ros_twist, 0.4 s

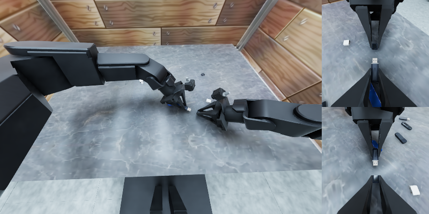R 379 -139 31, 36 65 -67, 87 -49 0, 16. L 414 -71 28, -35 -65 -68, -88 47 -1, 17. Base. Camera 218 24 367, 49 0 -87, -1 -100 -1

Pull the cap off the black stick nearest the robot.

right_twist: {linear: {x: 0.027, y: 0.059, z: 0.032}, angular: {x: -0.02, y: -0.02, z: -0.04}}
right_gripper: {position: 0.000}
left_twist: {linear: {x: 0.021, y: 0.082, z: 0.043}, angular: {x: -0.01, y: 0.00, z: 0.11}}
left_gripper: {position: 0.000}
cmd_vel: {linear: {x: 0.000, y: 0.000}, angular: {z: -0.006}}
